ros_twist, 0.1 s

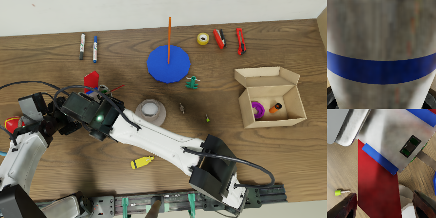R 299 143 179, 48 17 -86, 80 -49 35, 53. L 336 290 94, 57 -16 -81, -78 -42 -47, 69. Camera 54 -25 835, 34 -2 -94, -7 -100 0

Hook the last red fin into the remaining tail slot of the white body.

right_twist: {linear: {x: -0.032, y: 0.015, z: 0.070}, angular: {x: 0.09, y: -0.01, z: 0.06}}
right_gripper: {position: 0.052}
left_twist: {linear: {x: 0.000, y: 0.000, z: 0.000}, angular: {x: 0.00, y: 0.00, z: 0.00}}
left_gripper: {position: 0.028}
